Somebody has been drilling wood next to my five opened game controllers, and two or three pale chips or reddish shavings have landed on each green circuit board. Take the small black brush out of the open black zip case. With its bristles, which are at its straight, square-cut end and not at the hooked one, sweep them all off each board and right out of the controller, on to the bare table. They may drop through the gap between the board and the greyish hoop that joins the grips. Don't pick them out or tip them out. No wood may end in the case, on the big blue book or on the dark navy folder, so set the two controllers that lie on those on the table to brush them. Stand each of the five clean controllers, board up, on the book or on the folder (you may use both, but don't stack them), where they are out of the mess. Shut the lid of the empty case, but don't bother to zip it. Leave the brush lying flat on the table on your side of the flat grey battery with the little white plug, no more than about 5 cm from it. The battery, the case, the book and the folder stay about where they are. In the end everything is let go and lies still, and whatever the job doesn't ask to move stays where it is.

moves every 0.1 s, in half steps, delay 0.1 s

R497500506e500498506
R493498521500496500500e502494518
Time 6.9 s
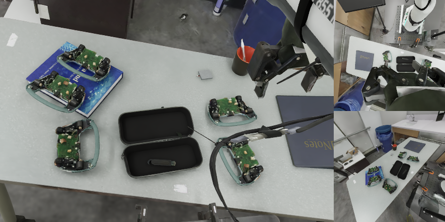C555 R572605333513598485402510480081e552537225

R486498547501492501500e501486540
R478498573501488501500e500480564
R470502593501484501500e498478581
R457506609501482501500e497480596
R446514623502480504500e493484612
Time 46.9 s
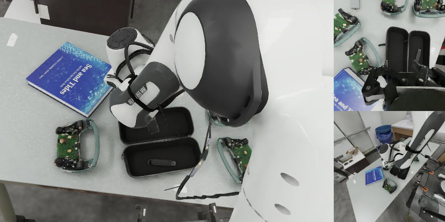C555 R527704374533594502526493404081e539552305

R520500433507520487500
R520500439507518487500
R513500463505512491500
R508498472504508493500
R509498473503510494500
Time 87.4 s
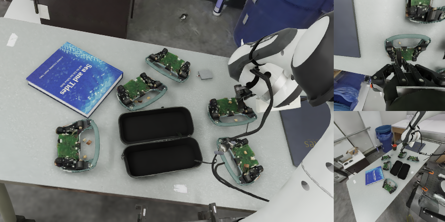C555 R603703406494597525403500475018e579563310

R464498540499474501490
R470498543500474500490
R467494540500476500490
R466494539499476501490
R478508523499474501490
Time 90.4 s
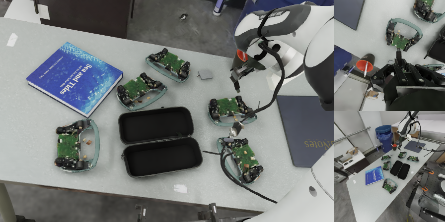C555 R593689414484597520420499440018e580560307

R497498503
hold
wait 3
Re500500500
R503502497500504500490e500500500
R507506490497510500490e497498500
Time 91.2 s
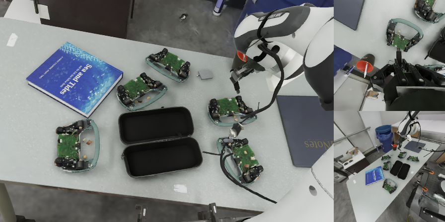C555 R593690414484597520420499441018e580560307

R510508484496514499490e493496499
R511508480496516496490e490492499
R512508476494520494490e487490496
R515510470494524494490e489488495
R518510467494526494490e487488496
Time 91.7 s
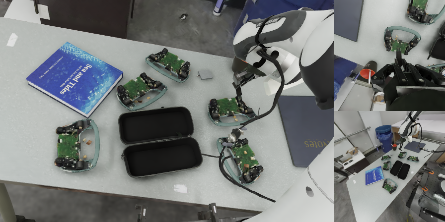C555 R596692410489598518411498454018e578559307

R519510463493530493490e486488495
R522508460493532493490e484486493
R522508460496534493490e484486493
R523508456496536493490e483486492
R521506454496538493490e481484491
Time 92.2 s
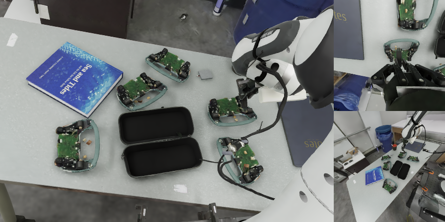C555 R602695400498599514401501483018e575556306

R523502456497540492490e481484491
R524500454500540492490e483484489
R521502451500540492490e481484488
R519500451501542493490e481484488
R519498454503542494490e483484486
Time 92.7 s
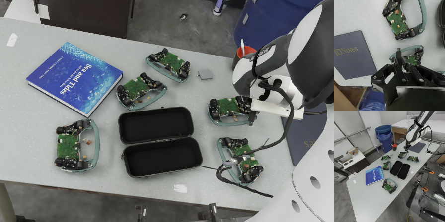C555 R609696388509599510403507522018e571553303

R520496453504542496490e484484485
R517496453506542494490e484484485
R513496454506540494490e484484485
R509496456507538496490e484484485
R510494457506538497490e487486485
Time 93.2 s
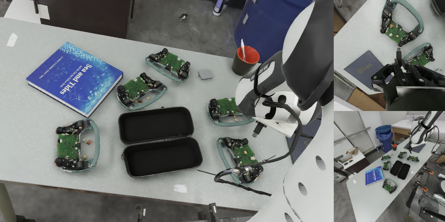C555 R613696376517598509419509558018e567549300

R506494459506536497490e488486483
R503494462507534498490e488486483
R502496463510532498490e490488485
R502496466508530500490e491488486
R498496470507528498490e491490486
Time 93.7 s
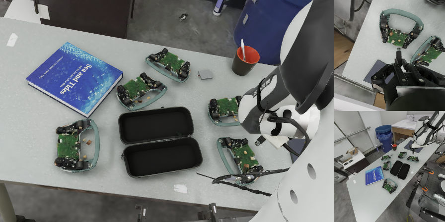C555 R616694367522597509443505582018e564546297

R498494473506524500490e493490487
R497496475506522500490e495492487
R497498477506518500490e497492489
R495498485506512500490e497494492
R495500487503508500490e497496494
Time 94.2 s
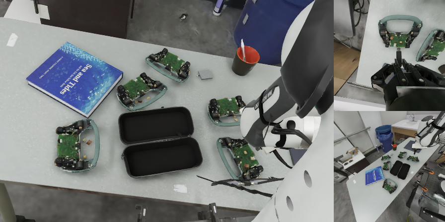C555 R616694361524597509462501592018e563544294

R497500492501506501490e498498496
Re498498496
hold
R496498499
hold
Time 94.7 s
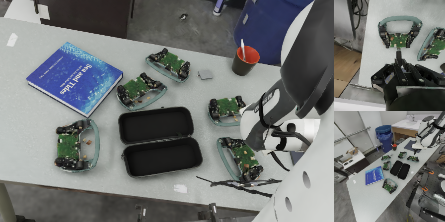C555 R616694360524597509465500594018e563544294

hold
hold
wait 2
R501516487
R502530474
R505540466
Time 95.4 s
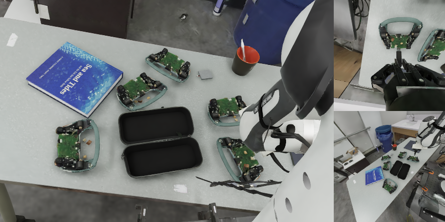C555 R615695358524597509465500594018e563544294

R505540472
R502532486
R501530499
R502520504
R503514503
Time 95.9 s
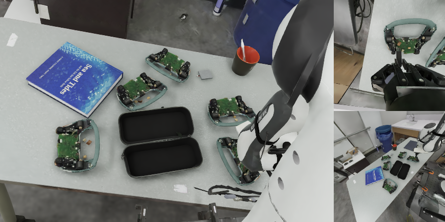C555 R616704353524597509465500594018e564548300

R497506500
R494504500
R483508495
R476510491
R470512488
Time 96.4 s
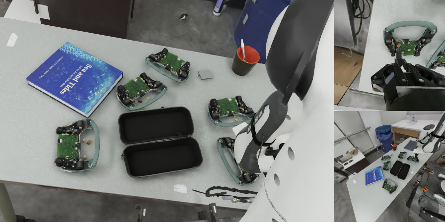C555 R614705352524597509465500594018e563549302

R473510491
R474506492
R473504491
R486484495
R501464499
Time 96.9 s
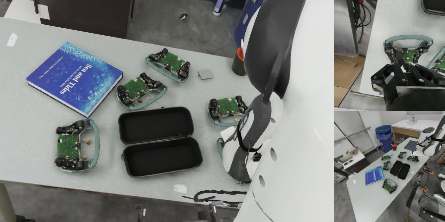C555 R606707350524597509465500594018e558550303

R526464516500492500490
R535482527499482499490
R543498539500478500490
R539498540500478500490
R539492540500480500490
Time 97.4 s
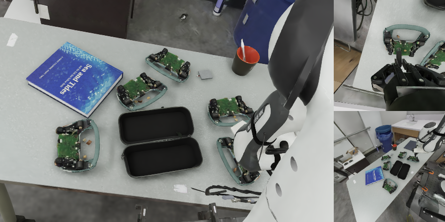C555 R612701356523597512453500588018e563547298

R539492537500480500490
R519508526500480500490
R506524511499480501490
R494526503500488500490
R500514503
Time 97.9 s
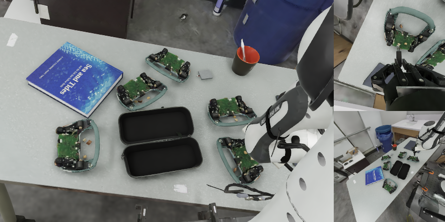C555 R618702362520597516438500578018e571549299

R500504500
R491504497
R486508489
R480512481
R475512479
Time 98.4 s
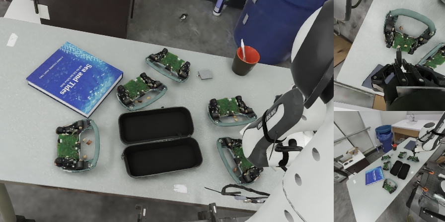C555 R616704361520597516438500578018e569550300

R475512479
R478508482
R477510481
R477510481
R478510482
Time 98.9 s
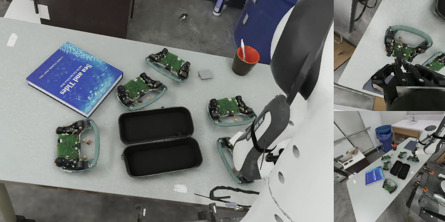C555 R609706355520597516437500578018e564550302

R478506482
R477504481
R490484490
R501466499
R519468512500514500490
